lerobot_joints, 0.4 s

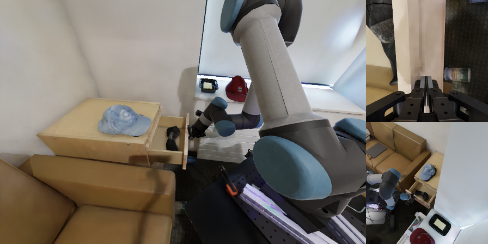R joints -203 -34 132 -194 -66 15, 483 45 -74, 25 33 -91, -55 -73 -42, 1. Camera 73 411 500, 62 -45 -64, -55 -83 5
{"j1.pos": -203.4, "j2.pos": -34.2, "j3.pos": 131.7, "j4.pos": -193.7, "j5.pos": -66.2, "j6.pos": 14.9, "grip.pos": 2}

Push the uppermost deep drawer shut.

{"j1.pos": -200.6, "j2.pos": -32.2, "j3.pos": 129.1, "j4.pos": -195.5, "j5.pos": -62.5, "j6.pos": 18.6, "grip.pos": 0}
